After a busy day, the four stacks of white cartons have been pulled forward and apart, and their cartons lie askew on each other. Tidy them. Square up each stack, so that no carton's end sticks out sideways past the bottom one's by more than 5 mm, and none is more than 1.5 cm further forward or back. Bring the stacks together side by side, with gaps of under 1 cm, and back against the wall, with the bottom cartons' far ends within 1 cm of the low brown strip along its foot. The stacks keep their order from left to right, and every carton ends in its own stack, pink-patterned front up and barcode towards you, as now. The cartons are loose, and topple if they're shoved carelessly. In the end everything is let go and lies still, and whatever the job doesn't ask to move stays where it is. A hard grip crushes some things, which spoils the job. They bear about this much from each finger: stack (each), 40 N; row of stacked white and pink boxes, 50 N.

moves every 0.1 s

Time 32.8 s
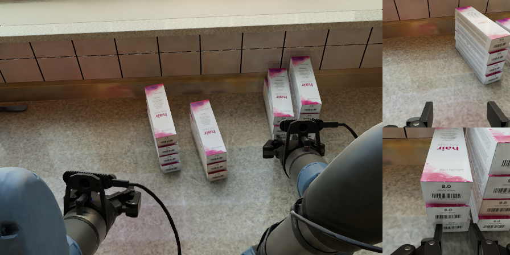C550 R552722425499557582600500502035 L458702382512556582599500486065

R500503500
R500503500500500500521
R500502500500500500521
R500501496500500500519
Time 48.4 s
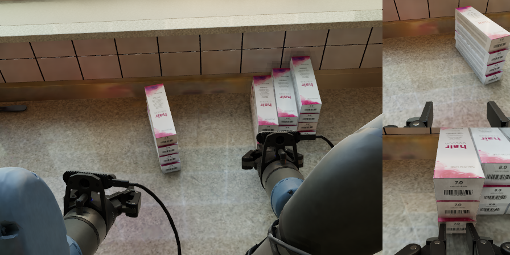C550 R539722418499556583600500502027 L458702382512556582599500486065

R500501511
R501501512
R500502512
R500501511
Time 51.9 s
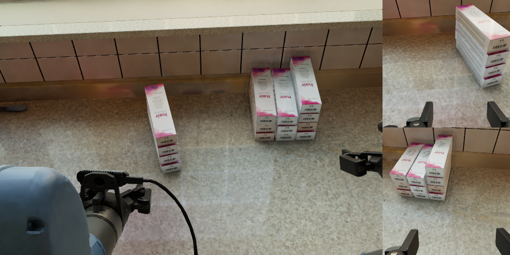C550 R581687389487564576598500517088 L464705385505556583600500494065

L541527525500485500500
L544529526500484500500
L543528526500484500500
L539527523500485500500
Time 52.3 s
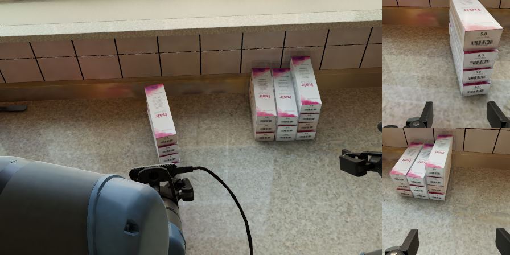C550 R581687389487564576598500517088 L479715394488556582599500514065

L528519517500489500500
L520514511500492500500
L508506505500496500500
L503503502
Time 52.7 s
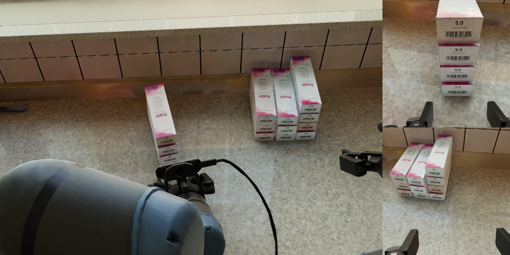C550 R581687389487564576598500517088 L486720398481556581597500523065

hold
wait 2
L499503504
L498505509
L496508517500500500490
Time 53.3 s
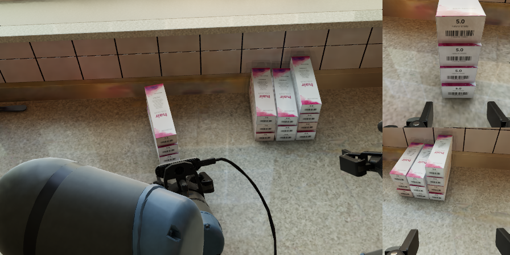C550 R581687389487564576598500517088 L485721400481556581597500523064

L494508522500500500490
L494506523500500500492
L495503521
L497501514
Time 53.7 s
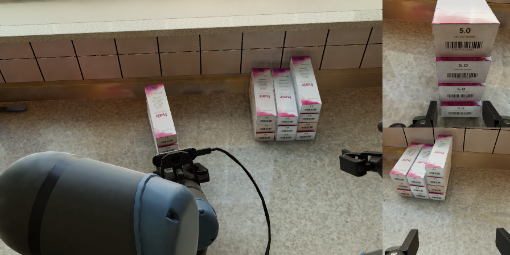C550 R581687389487564576598500517088 L484723407481556581597500523055

L498501508
L499501502499500500482
L500500501500500500482
L500499501500500500484
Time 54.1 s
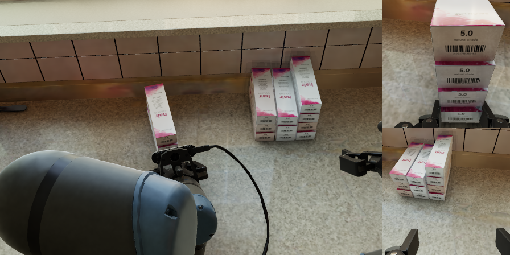C550 R581687389487564576598500517088 L483723409481556580597500523045

L500498501500500500492
L500497501500500500492
L500495500500500500492
L500493501
